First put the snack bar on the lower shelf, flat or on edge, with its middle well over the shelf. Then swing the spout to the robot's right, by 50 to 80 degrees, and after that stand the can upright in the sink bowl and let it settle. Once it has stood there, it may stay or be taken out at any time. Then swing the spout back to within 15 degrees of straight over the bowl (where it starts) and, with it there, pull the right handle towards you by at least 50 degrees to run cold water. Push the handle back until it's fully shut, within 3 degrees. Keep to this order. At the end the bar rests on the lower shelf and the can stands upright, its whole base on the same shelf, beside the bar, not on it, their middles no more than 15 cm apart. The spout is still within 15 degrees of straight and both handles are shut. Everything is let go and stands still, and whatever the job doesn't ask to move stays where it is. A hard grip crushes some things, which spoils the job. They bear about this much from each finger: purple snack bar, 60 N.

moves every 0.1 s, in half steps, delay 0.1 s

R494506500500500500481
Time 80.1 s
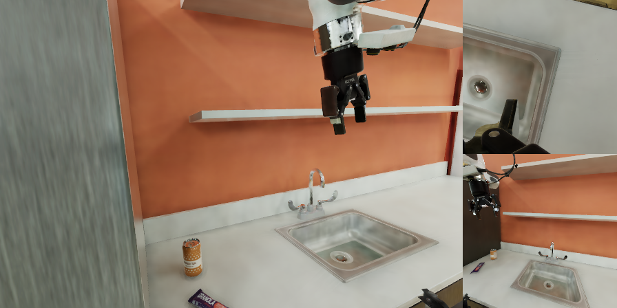C509 R566516375522597509421523444088e615451268

R487514501500498502481
R458544502499494504484
R430570501500492508494
R399602502497490512500
R383622500497490512500
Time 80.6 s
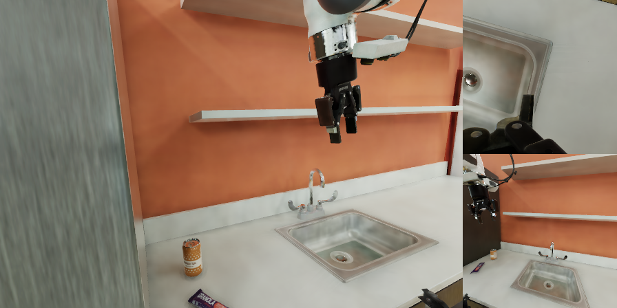C509 R559523376518598511423521440068e614450271

R374632502497488514500
R370636501495488513500
R368636502495488513500
R368636502495488513500
R365636504495488513500
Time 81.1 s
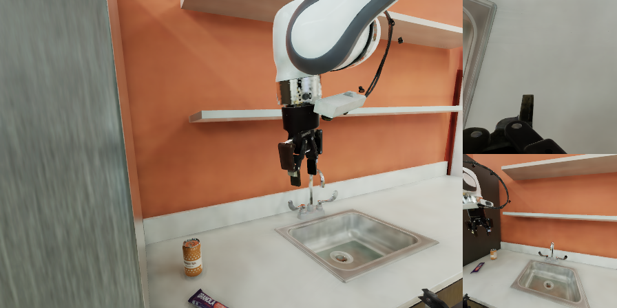C509 R536547376508599512428514432068e606444285

R365638504494488515500
R363638503492490515500
R363640503492490515500
R360638506493488513500
R357638510495488513500
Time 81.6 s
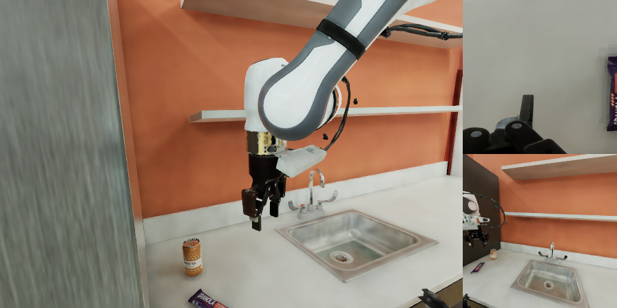C509 R513572376498599511434507425068e591442308

R361630511495488513500
R365626512493488511500
R386606511494492509500
R404588513496494507500
R432560516499496506500
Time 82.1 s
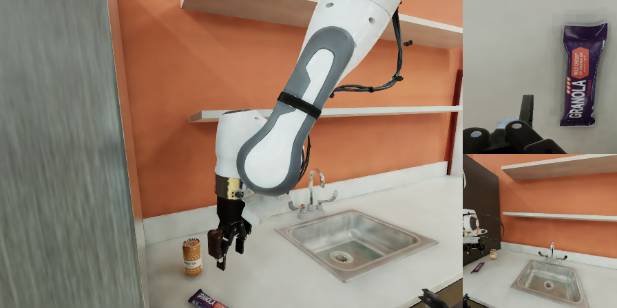C509 R493593375490599508440500420068e575448330

R452536517
R471516516
R480504514
R487500511
R491500510
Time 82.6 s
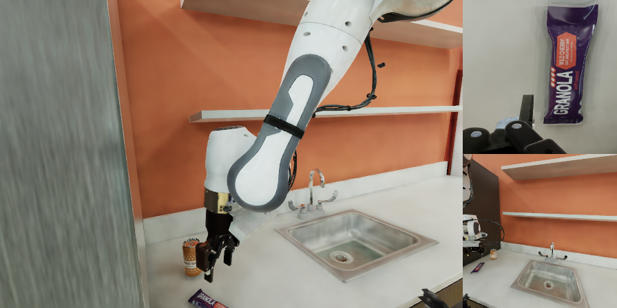C509 R488597376489599507441499419068e569453337

R494500509
R494500509
R494500509
R495502505
R497502503
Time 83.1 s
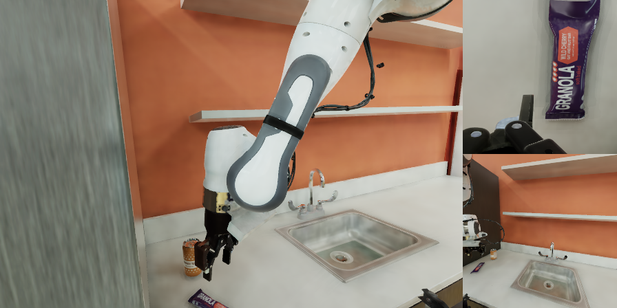C509 R487597377488599508441499419068e569453337

hold
hold
hold
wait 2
R498524501
R493548502500502500500
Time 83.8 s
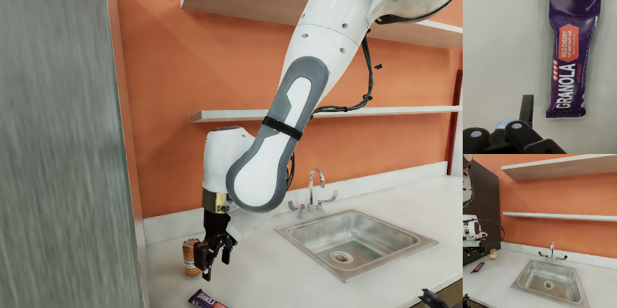C509 R487598377489599508441500419068e567454338

R489580503500504500500
R483606504498506501500
R480612505498506501500
R478608507
R480586507
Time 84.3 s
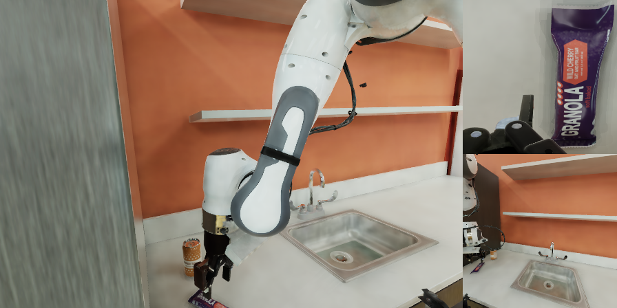C509 R486614378490599508439500421068e560461343

R480564507
R482546508
R484534508
R488520507
R491512504
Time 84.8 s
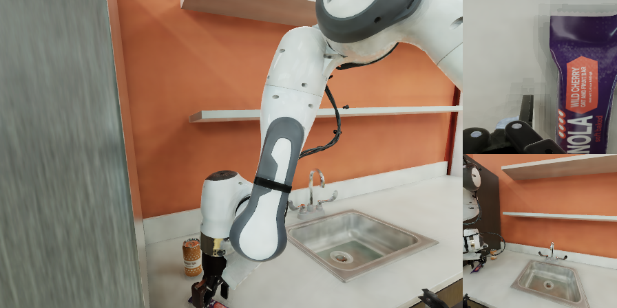C509 R484624378490599508438500421068e553469346

R493504502
R493500502
R494498500501502502460
R496498501500502502460
R498498500500502502460
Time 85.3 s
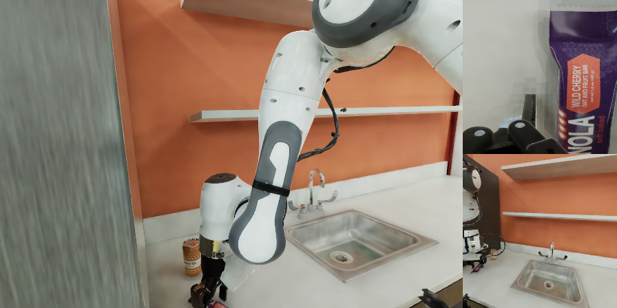C509 R483624379489599508438500422055e552470347

R498500500500500502460
R500500500500500502460
R500500500500500500464
R502500499500500500465
R502500499500500500465
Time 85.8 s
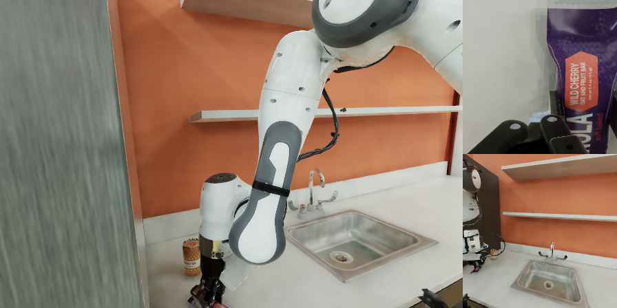C509 R483624379489599508438499422035e552469347

R502490499500500500466
R502482500
R507440504
R510400509500502500490
R528354521502506500490
R552324531502510499490
R575310539502512499490
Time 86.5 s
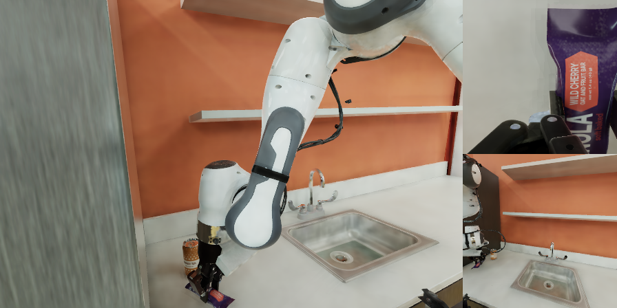C509 R481611383486599510434498424035e559463344

R591308541503512497490
R598314539503512497490
R598320535505512497490
R595324532505512497490
R591328531502512499490
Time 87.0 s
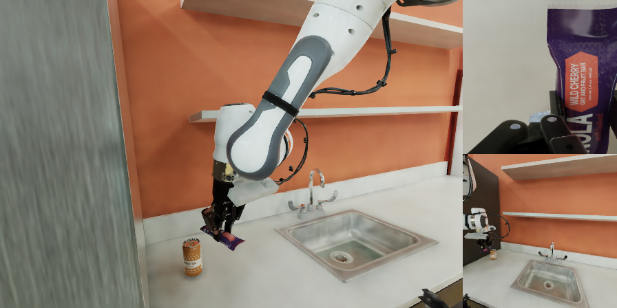C509 R493578397485598515426499433035e578448330

R589330530502512499490
R587332532502512499490
R584332533502512500490
R580332536502512500490
R575330539501512502490
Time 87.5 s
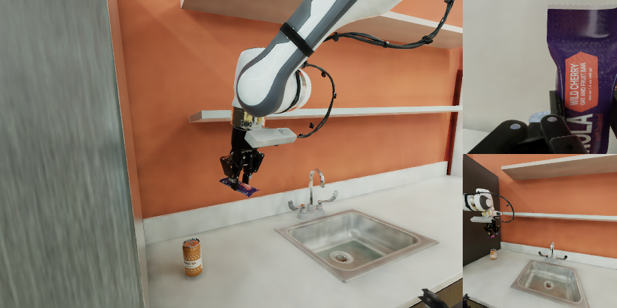C509 R507547407486597521419501442035e590441313

R570332540500510502490
R566334541500510502490
R564334543499510504490
R562336542499510504490
R559338544497510503490
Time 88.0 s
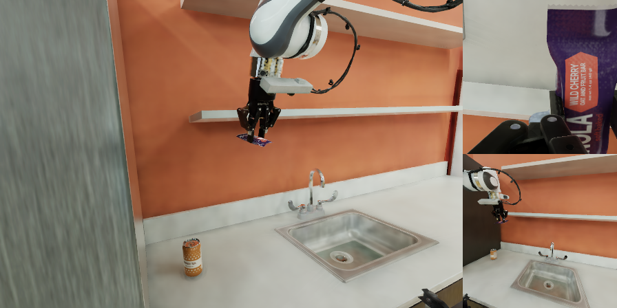C509 R520516419487595527412502452035e596440304

R555340551497510503490
R551344560497510503490
R542364587497508503490
R531386615497506503490
R511432647
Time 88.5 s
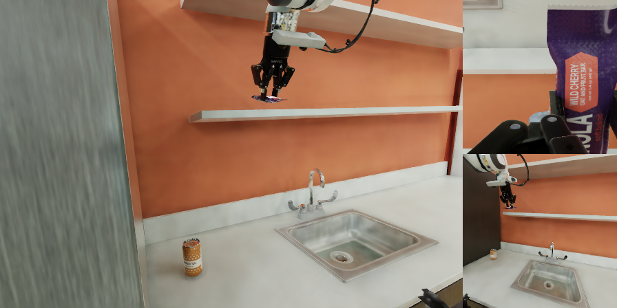C509 R531487432487594532407500463035e596441308

R494470672494498499490
R479506682493496496490
R469526684493494496490
R467532665493492496490
R468528647494490499490
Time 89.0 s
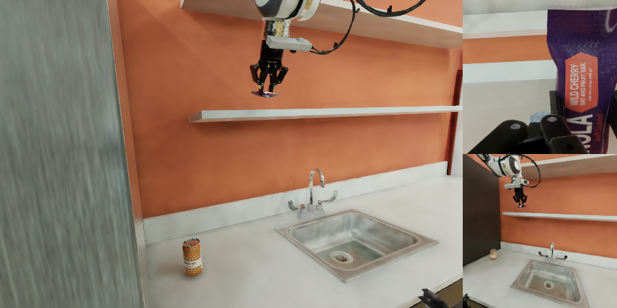C509 R530487463488594532406500466035e589446332

R475522609494490499490
R480518580496490499490
R485518550496492499490
R488518530496492499490
R491514512497492497490
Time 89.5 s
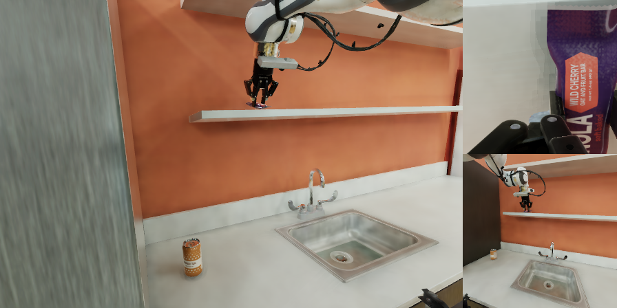C509 R527494479487594531406499466035e583455349

R495510505497490497490
R496506499497490497490
R495504497497490497490
R495504497497492497490
R495504497497492497490
R495504497497492497490
R495502497497492497490
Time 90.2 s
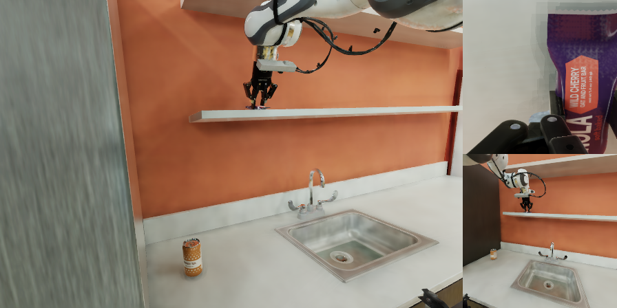C509 R527495480488594531406499465035e583456351

R495502497496492499490
R497502495498494500490
R497502495
R497502495
R497502495
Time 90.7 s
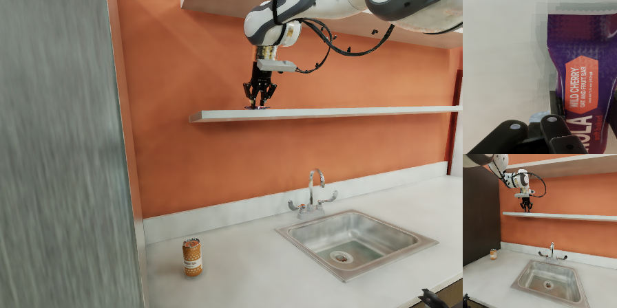C509 R527495480488594530407500462035e582457352

R497502495
R499502496
R499502496498500501529
R499502496498500501529
R499502498498500501529
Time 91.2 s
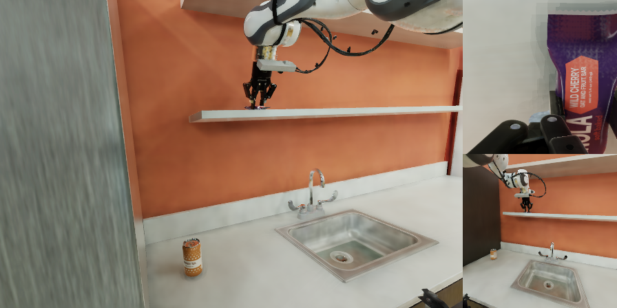C509 R527496479488595529408500462042e582457352

R500496500500500502521
R502484500501502502511
R505472497
R515450481502500500513
R525430465502500500514
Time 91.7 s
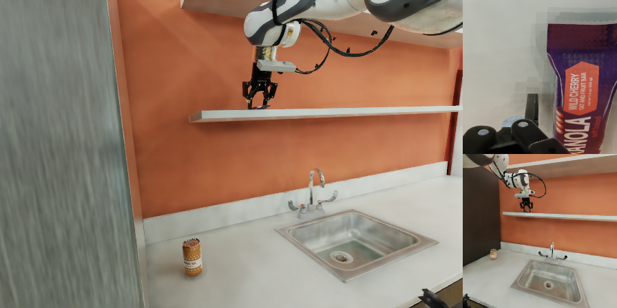C509 R527495479487595529407499462065e583456350

R557434430504500501512
R584446401
R616474374506500501500
R636498361508500502500
R649536366510500502500
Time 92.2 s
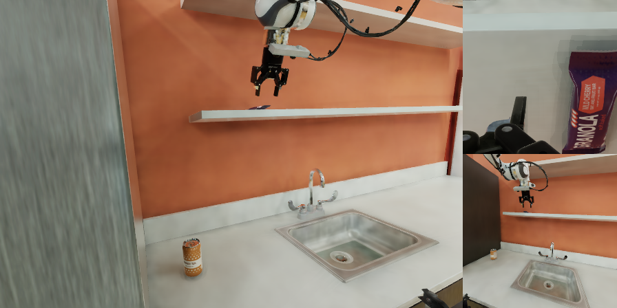C509 R539485468486594530408499461077e589448337

R657568376512502503500
R652606410511502505500
R645632439511500505500
R631650471511500505500
R619658493514498503500
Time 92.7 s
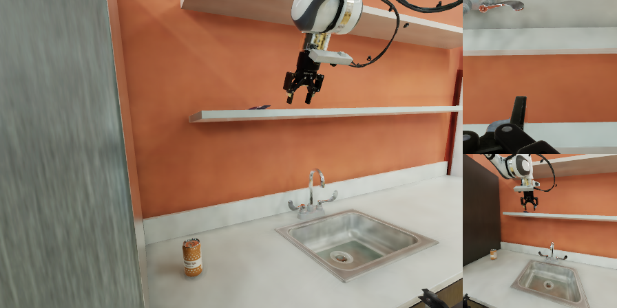C509 R565501456484593534408499461077e598441317

R610656507514498503500
R604652512512498503500
R602648519512500503500
R603646526512500503500
R604648530512500503500
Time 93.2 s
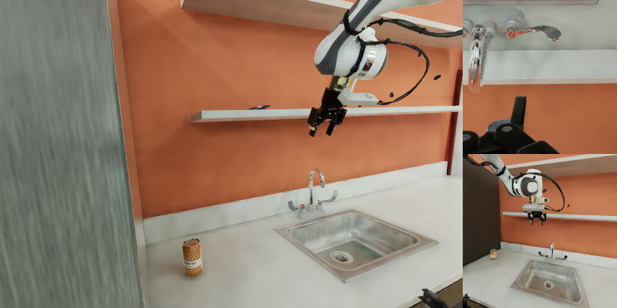C509 R584530459481590538408498460077e600442320

R603650532512498503500
R598654537512500501500
R593656540513500499500
R578660542513500497500
R566660547513502497500
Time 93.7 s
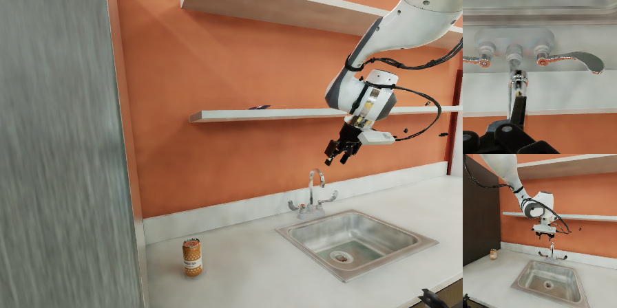C509 R600559464476587543409496458077e600447337

R543636568511502497500
R524616586509502496500
R503580602507502496500
R491556611507502496500
R488532606508504494500
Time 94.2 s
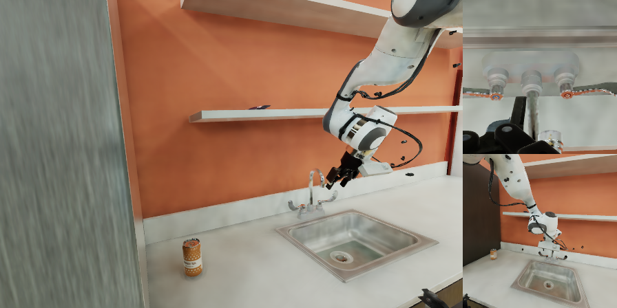C509 R601581475475586545410496457077e600457356

R490518598508506494500
R493508585505506495500
R493504577503506495500
R500500558501506494500
R506500543500506494500
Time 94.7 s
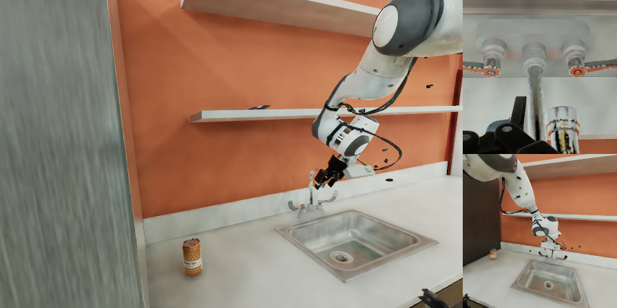C509 R596583490474584547410497456077e598465365

R512500526500506494500
R515500514500506494500
R516498508500506494500
R517498504499506496500
R517496504499504496500
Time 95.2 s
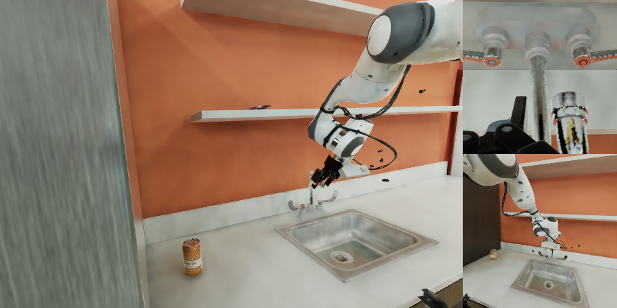C509 R595583492475584548410497457077e597468367

R517496504500504494500
R516498504499504496500
R508498502
hold
hold
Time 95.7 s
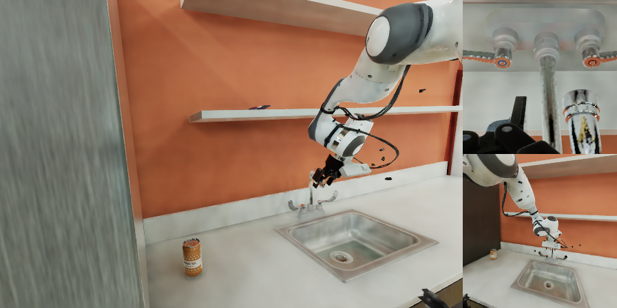C509 R597583493477585547409499459077e596468367

hold
hold
hold
R508500502502498499473
R514498503502496499473
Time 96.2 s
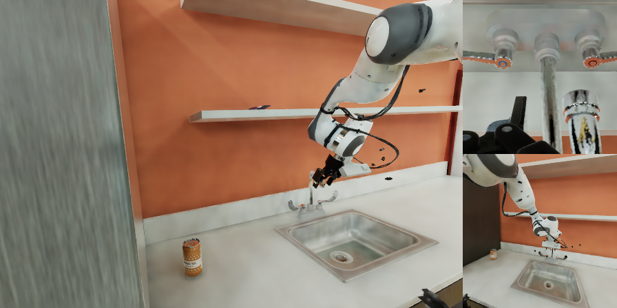C509 R597583493478585547409499459074e597468367

R533496510502488500476
R552494515504482501486
R562496526505468503500
R564496532505458505500
R561496546507450506500
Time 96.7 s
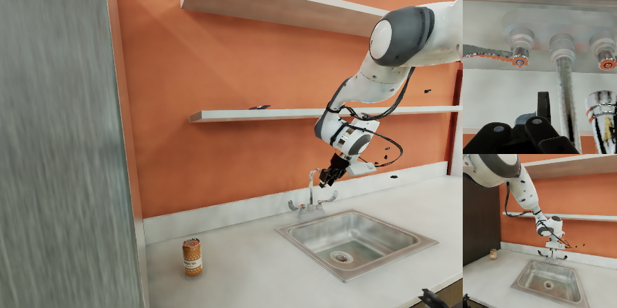C509 R605583495473585545414499450050e601470369

R558496558509446506500
R547498567511446507500
R539498576513446507500
R527498575511452507500
R519498573511458507500
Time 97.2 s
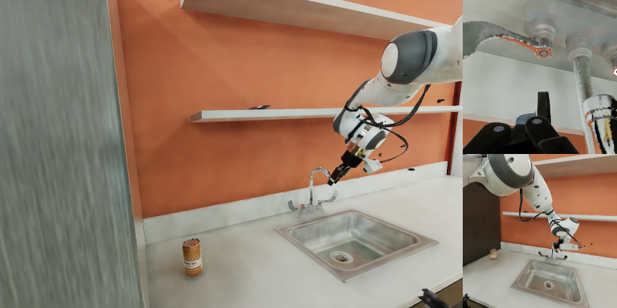C509 R614582502458583536433498426050e611479374

R510498560511468507500
R502498548509476506500
R498496534509484506500
R496494526507488506500
R496490517507492504500
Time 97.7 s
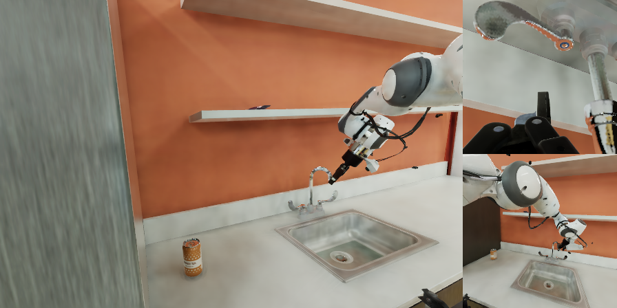C509 R616584509453582532441498419050e616489379

R495488513507492504500
R496488509505492505500
R496488509505492505500
R496488507505494505500
R499492504
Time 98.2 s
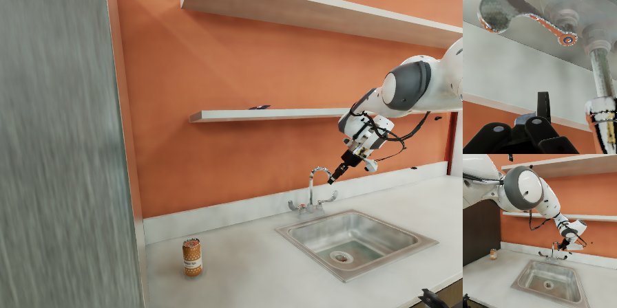C509 R615583510451581532444499417050e616491379

R499492504
R500492502
R500494502
hold
hold
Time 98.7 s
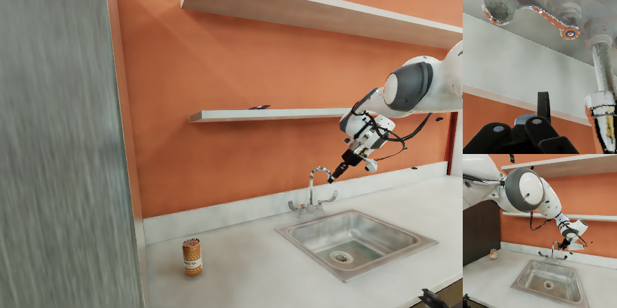C509 R616582511450580533445500417050e617492379

hold
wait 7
R506500491500502500527
R512500484500500500527
R537498458499500498524
R560494433499500498515
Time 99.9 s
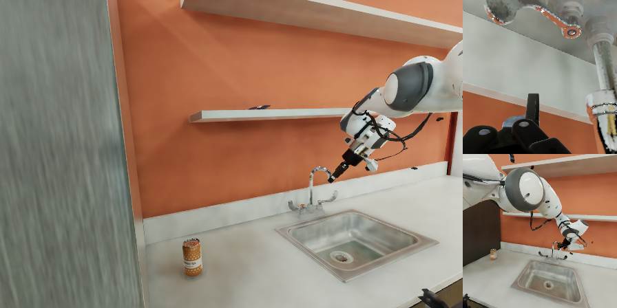C509 R617582510450580533444499417071e618490378

R554488398499500498516
R540480374497502497511
R485476352493504494508
R435472338492506490500
R390474330491508487500
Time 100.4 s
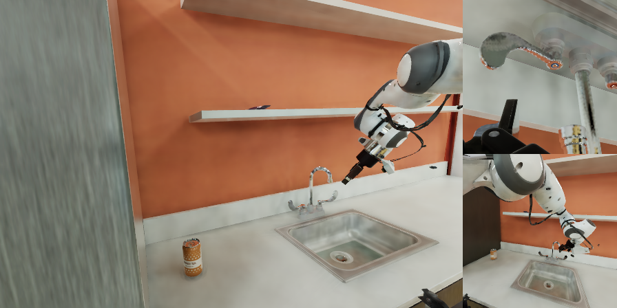C509 R624581495450580533442498418088e619478371

R366476325491508485500
R356482324489508485500
R358486326487512484500
R356490341487514484500
R355492353487516484500
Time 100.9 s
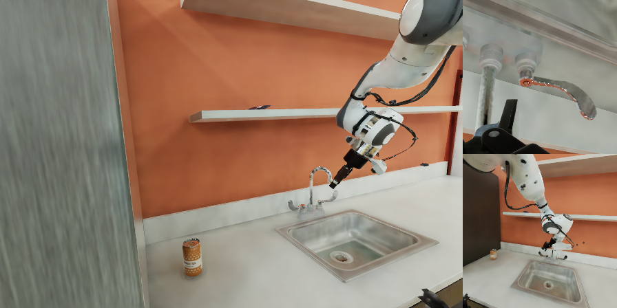C509 R597579472456585530439497421088e607459357

R351494370487516484500
R350498382489516485500
R351500393490516483500
R354502400490514483500
R355502404490514483500
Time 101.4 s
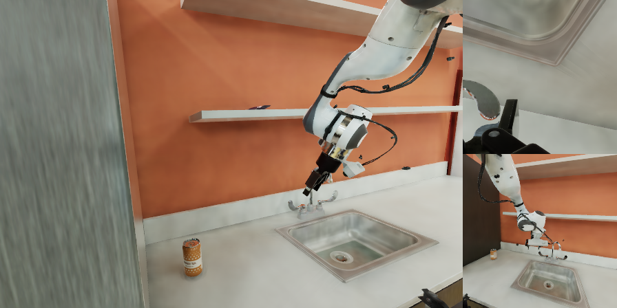C509 R565580455464590526432494426088e595452347

R355502410490514483500
R357502413492516484500
R358502417492516484500
R357502419493516486500
R358502423493516486500
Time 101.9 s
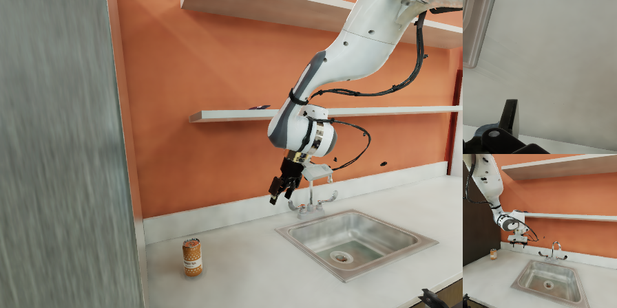C509 R533581440474594521427494432088e584451342

R357504427495514486500
R354508431493514488500
R349512436491514487500
R348514441489514487500
R347516445491514485500
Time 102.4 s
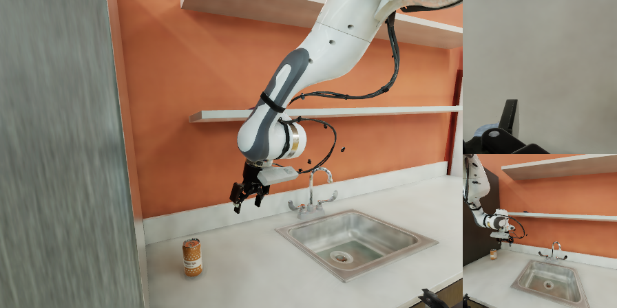C509 R503581425481597517421495438088e572452338

R344516449491514485500
R353516453493514486500
R362516459493512486500
R389516472495510486500
R412514482497508487500
